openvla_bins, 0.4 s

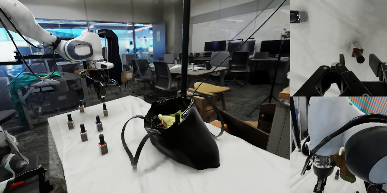R -249 13 833, 6 95 32, -56 -23 79, 46. Camera 389, -5 -95 -32

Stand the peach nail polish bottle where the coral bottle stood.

127 133 135 128 128 128 134
